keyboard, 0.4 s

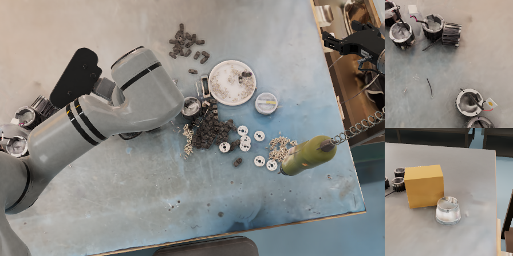R 313 665 381, -30 61 73, 93 0 38, 64. L -155 693 206, -31 94 15, 43 0 90, 24. Camera 845, 0 97 25, 100 0 0

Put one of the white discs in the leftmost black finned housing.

L> a13 f41 w8 x3
